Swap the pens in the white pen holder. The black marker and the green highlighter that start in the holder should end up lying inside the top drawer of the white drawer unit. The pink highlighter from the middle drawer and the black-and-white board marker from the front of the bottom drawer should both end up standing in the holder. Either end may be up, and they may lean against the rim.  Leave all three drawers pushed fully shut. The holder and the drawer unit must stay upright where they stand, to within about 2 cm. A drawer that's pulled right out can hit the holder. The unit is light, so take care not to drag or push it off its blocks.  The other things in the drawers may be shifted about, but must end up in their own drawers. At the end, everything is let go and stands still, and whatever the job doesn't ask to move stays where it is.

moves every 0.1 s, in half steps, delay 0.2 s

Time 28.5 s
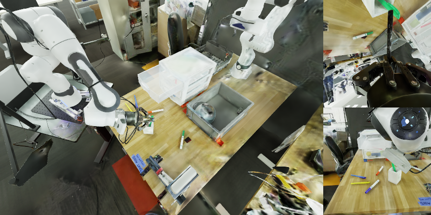C554 R487670357582553524505453588010e369564408

R454442599497512552490
R458458574496512540490
R462460567496512540490
R464460564495512542490
R471464551494512536490
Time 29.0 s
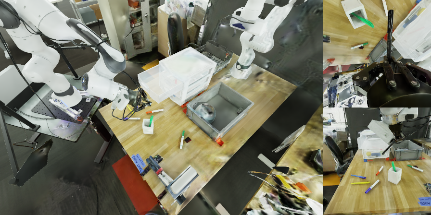C554 R482659375564574521522456587010e355554416

R484456559494514536490
R491456565494514539490
R495466550495512532490
R506464556495512535490
R518462558496512540490
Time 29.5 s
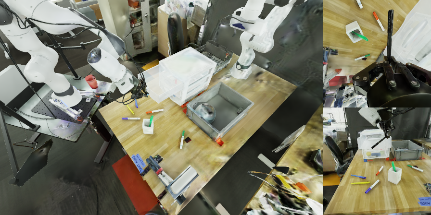C554 R478654387545587518536464586010e349551418

R533460565497514549490
R549460570494514552490
R567468567490514554490
R579478564489514555490
R588496563488514557490
